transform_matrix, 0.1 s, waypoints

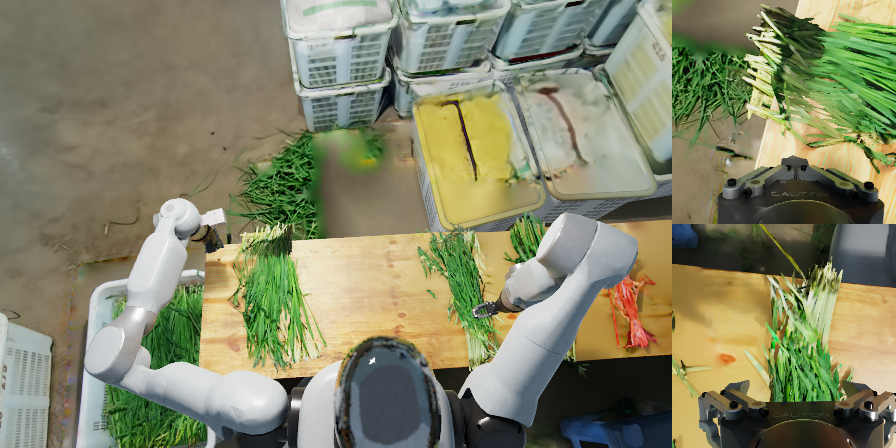R 280 -378 111, -1 1 -100, -18 98 1, 101. L 481 448 123, 10 -9 -99, -95 -30 -7, 0. Camera 22 51 1371, 40 3 -92, 2 -100 -2
right matrix: -0.983 -0.182 -0.006 0.280 -0.182 0.983 0.010 -0.378 0.004 0.011 -1.000 0.111; gripper: 0.101
left matrix: 0.290 -0.952 0.099 0.481 -0.950 -0.299 -0.091 0.448 0.116 -0.068 -0.991 0.123; gripper: 0.000

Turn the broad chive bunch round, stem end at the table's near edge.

right matrix: -0.984 -0.180 -0.006 0.279 -0.180 0.983 0.016 -0.379 0.003 0.016 -1.000 0.111
left matrix: 0.241 -0.969 0.052 0.477 -0.969 -0.244 -0.049 0.455 0.061 -0.038 -0.997 0.117
